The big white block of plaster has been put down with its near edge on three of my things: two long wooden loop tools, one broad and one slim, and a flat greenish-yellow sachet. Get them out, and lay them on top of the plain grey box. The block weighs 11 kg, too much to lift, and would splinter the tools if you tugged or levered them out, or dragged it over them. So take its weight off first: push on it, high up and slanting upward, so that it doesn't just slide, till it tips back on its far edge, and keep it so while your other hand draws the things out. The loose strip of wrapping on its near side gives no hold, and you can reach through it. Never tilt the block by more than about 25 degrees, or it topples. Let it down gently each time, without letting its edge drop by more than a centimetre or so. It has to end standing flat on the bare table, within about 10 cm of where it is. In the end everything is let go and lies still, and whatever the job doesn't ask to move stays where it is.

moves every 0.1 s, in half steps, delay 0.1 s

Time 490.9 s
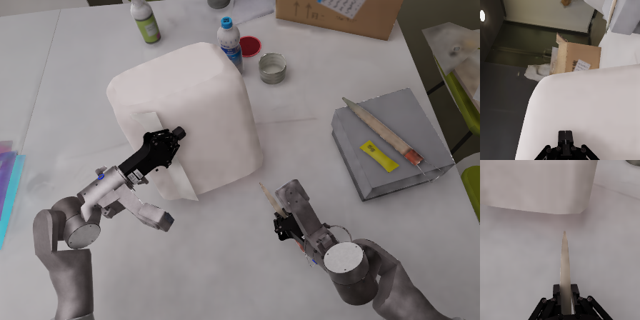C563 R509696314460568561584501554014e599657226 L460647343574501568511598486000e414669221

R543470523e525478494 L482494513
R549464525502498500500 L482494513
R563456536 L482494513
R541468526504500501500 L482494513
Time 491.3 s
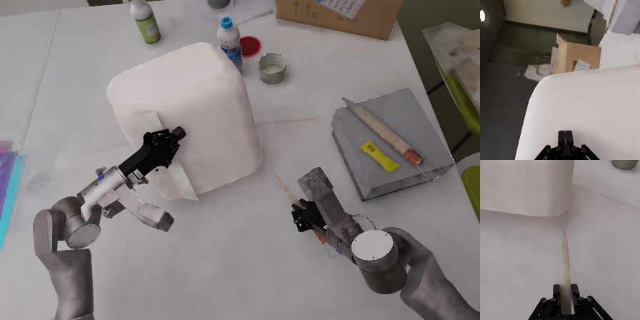C563 R519692318459568560583501555014e606651225 L460647343574501568511598486000e414669221

R540468528506498501500 L482494513
R548464533 L482494513
R564458544504500499500 L482494513
R540468532 L482494513
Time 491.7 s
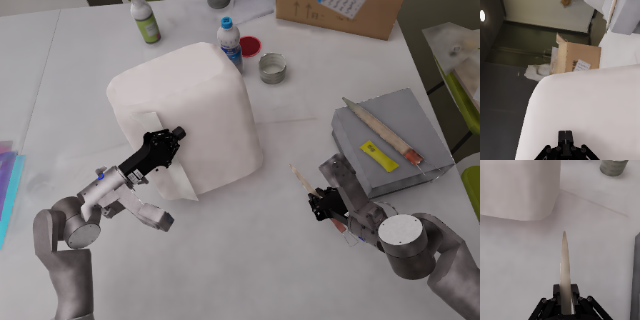C563 R528686322457568560582502557014e612643225 L460647343574501568511598486000e414669221

R541470534 L482494513
R545468539502498500500 L482494513
R561460551 L482494513
R539468536 L482494513
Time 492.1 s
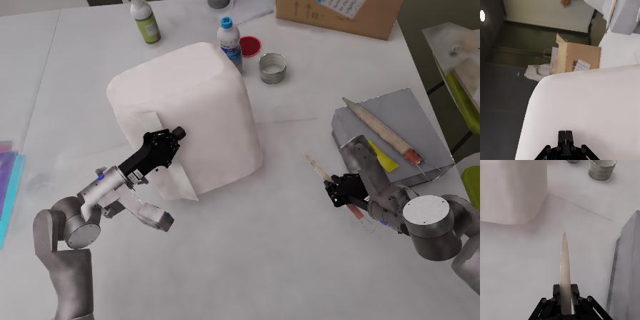C563 R536682328457568559582501558014e616637226 L460647343574501568511598486000e414669221

R539470538504498501500e505488505 L482494513
R544470543 L482494513
R563466556 L482494513
R539474538 L482494513
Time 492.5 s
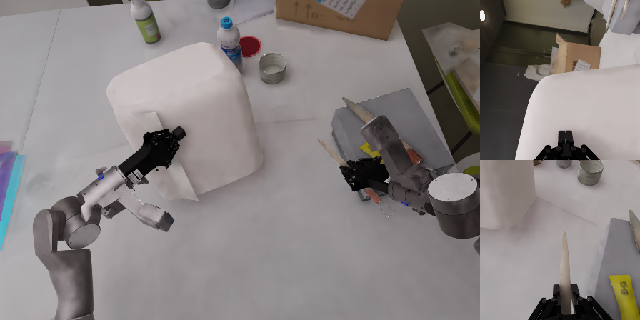C563 R545678335456568558581502559014e618633228 L460647343574501568511598486000e414669221

R539476540504500499500 L482494513
R546476545504496501500 L482494513
R559472555 L482494513
R539480538 L482494513
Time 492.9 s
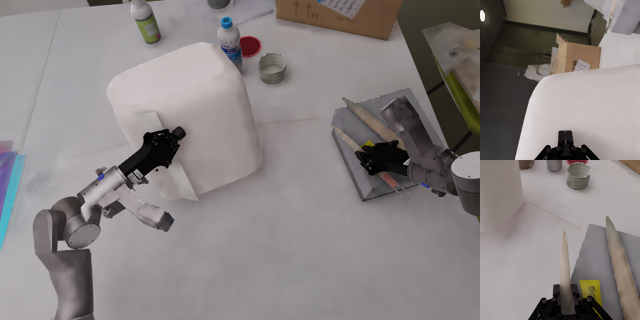C563 R554675342455568558580501560014e619630230 L460647343574501568511598486000e414669221

R537484540 L482494513
R544488545502496500500 L482494513
R557484555 L482494513
R537484540 L482494513
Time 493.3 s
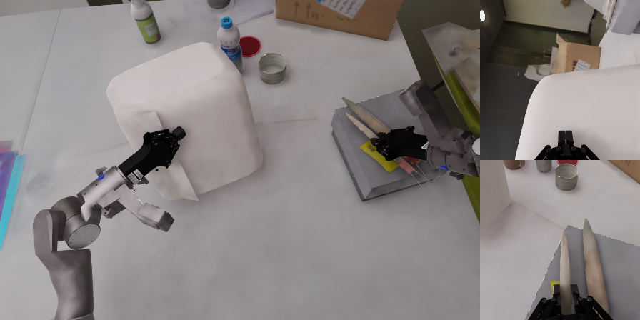C563 R563674349454568557579501562014e619629234 L460647343574501568511598486000e414669221

R533492537 L482494513
R542502543504498501500 L482494513
R550504548 L482494513
R533500535502500500500 L482494513
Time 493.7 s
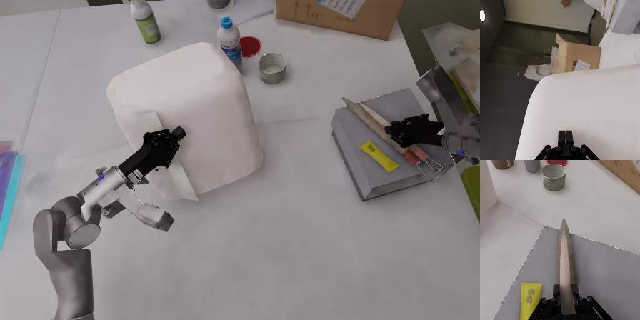C563 R572675356454568558579500562014e617629238 L460647343574501568511598486000e414669221

R521506525 L482494513
R515512522 L482494513
R513516518 L482494513
R510512516 L482494513
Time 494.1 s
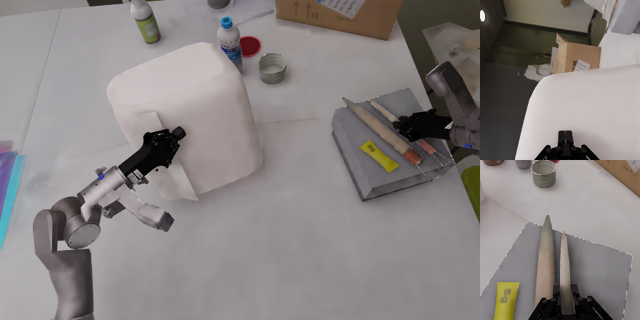C563 R577678360454568557579500562014e616630241 L460647343574501568511598486000e414669221

R508508513 L482494513
R504504513 L482494513
R502502510 L482494513
R502502510 L482494513
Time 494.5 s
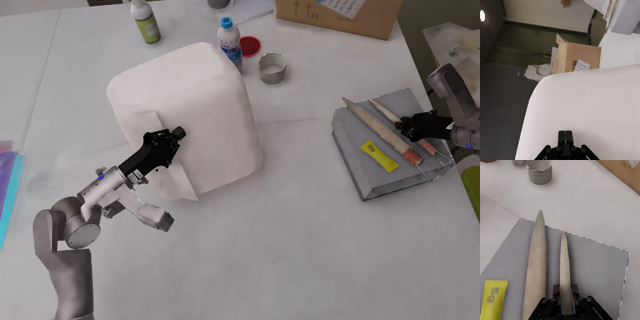C563 R580682362455568557579500562014e614631243 L460647343574501568511598486000e414669221

R504502511 L482494513
R502502510 L482494513
R501498508 L482494513
R497498506 L482494513
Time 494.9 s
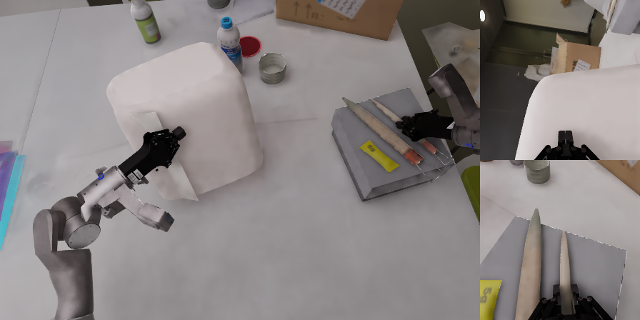C563 R581683363454568558579500562014e614632244 L460647343574501568511598486000e414669221

R497496506 L482494513
R497496504 L482494513
R497496504 L482494513
R497496504 L482494513
R497496504 L482494513
R498496502 L482494513
L482494513
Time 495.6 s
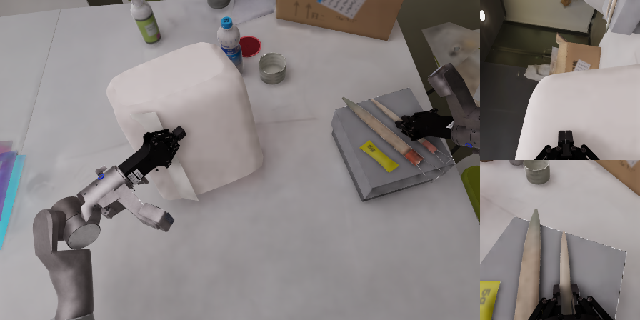C563 R581683364454568558579500562014e613632245 L460647343574501568511598486000e414669221

L482494513
R500498502500498500514 L482494513
R500498502500498500512 L482494513
R500500500500500500508 L482494513
L482494513
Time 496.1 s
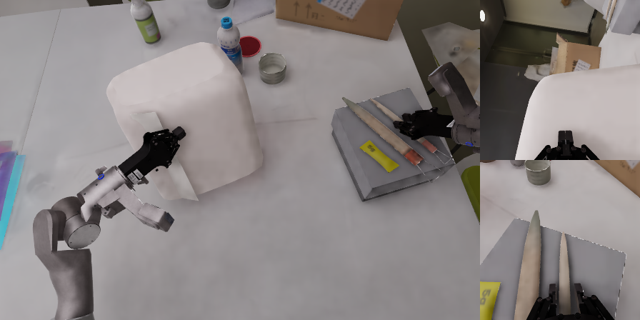C563 R581683364454567558578500562024e613632245 L460647343574501568511598486000e414669221

L482494513
L482494513
R498478500 L482494513
R494456499502498502500 L482494513
R466448495505496505500 L482494513
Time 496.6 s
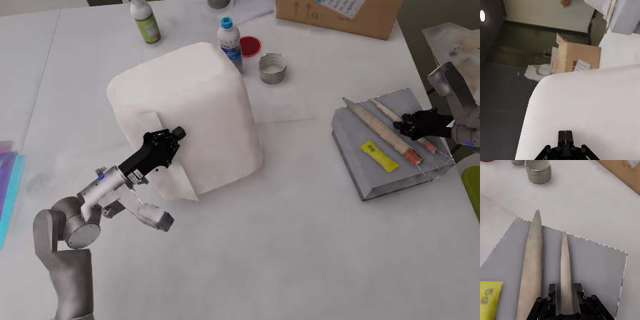C563 R581683364454568557578500562024e614632245 L460647343574501568511598486000e414669221

R447458488505494505500 L482494513
R440470483504492503500 L482494513
R440476485504492503494 L482494513
R434476484503492505494 L482494513
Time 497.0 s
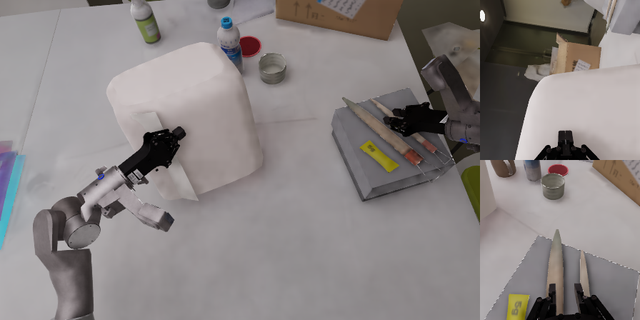C563 R571673361449564557575501566024e615631243 L460647343574501568511598486000e414669221

R428478483503492505487 L482494513
R453486489504494503489 L482494513
R453486489504494503491 L482494513
R441482487503494505494e488522502 L482494513
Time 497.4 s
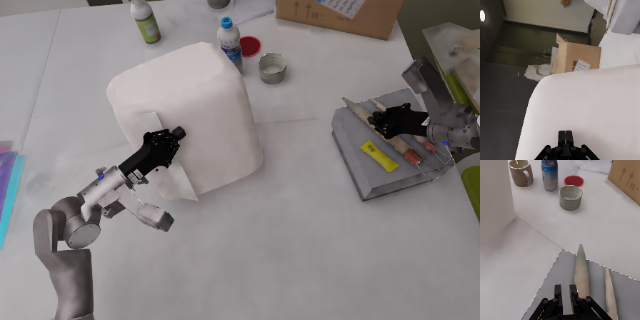C563 R559669359445562556572501569009e614632243 L460647343574501568511598486000e414669221

R423478485503492507495e483526504 L482494513
R451488491501496504500 L482494513
R453486491504494503500 L482494513
R439482487503494505500 L482494513
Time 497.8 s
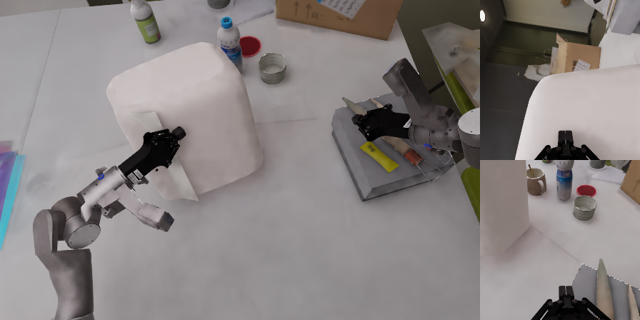C563 R548666356442560555569501572000e612635243 L460647343574501568511598486000e414669221

R426480483503492505500 L482494513
R451488489504494503500 L482494513
R451488491504494503500 L482494513
R439484489503494505500 L482494513
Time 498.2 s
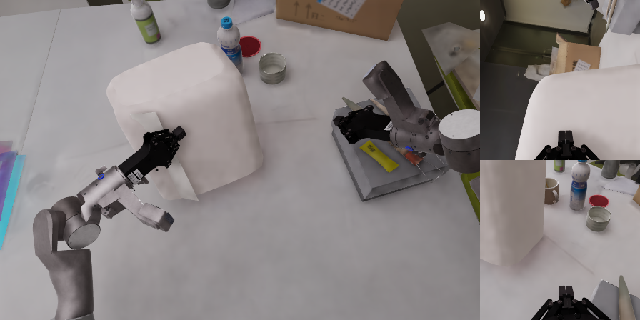C563 R537663354438557554567501575000e610638245 L460647343574501568511598486000e414669221

R424480483503492507500 L482494513
R451486489503494505500 L482494513
R451486491504494503500 L482494513
R439482489504494503500 L482494513
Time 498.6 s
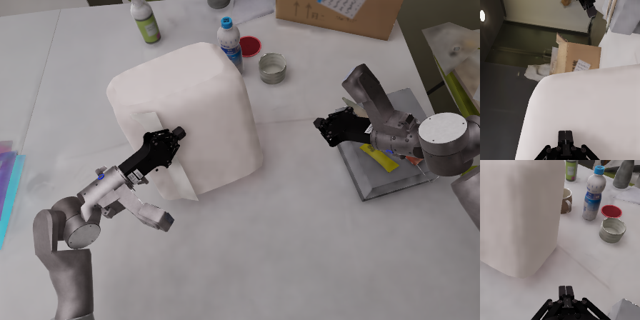C563 R526661352434554553564502577000e607641247 L460647343574501568511598486000e414669221

R423478485503490505500 L482494513
R451484491504494503500e476520511 L482494513
R453484491504494503500e472522510 L482494513
R437482487503494507500 L482494513
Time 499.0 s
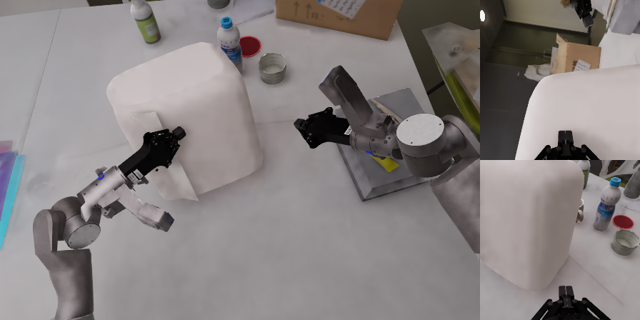C563 R516658350432552551560501580000e603643249 L460647343574501568511598486000e414669221

R425480485503492507500 L482494513
R451486489504494503500 L482494513
R451484491504494503500 L482494513
R439482491503494505500 L482494513
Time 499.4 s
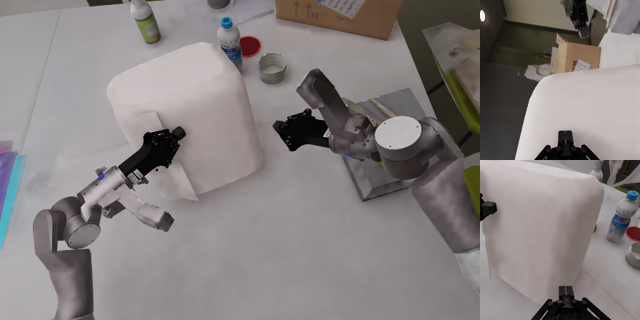C563 R504655348428549549557501582000e597647253 L460647343574501568511598486000e414669221

R423478487503492505500 L482494513
R451486491504494503500 L482494513
R451484493504494503500 L482494513
R438484495504496503500 L482494513
